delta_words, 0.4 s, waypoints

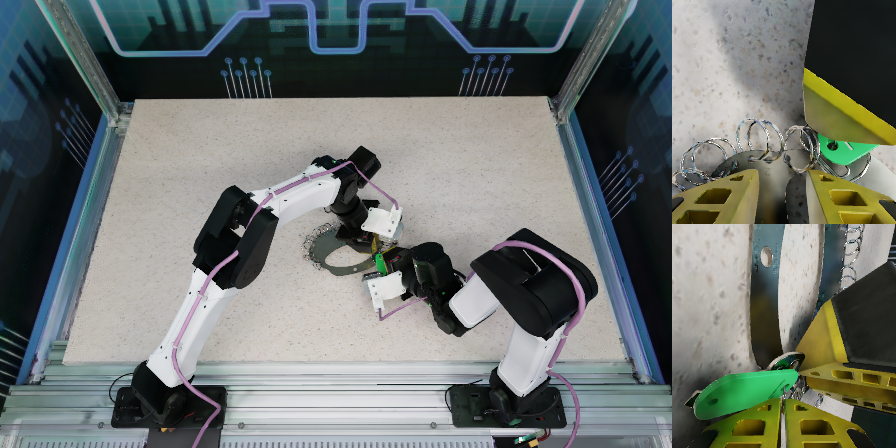R 104 933 464, -46 53 71, -26 -85 46, 3. L 76 935 500, 45 88 -16, -39 3 -92, 26. Camera 953, -1 86 50, 100 1 0

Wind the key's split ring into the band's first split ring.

R up 3 away 2 tipaway 0 close 3 L left 3 down 1 near 6 tipnear 2 tipleft 1 close 10
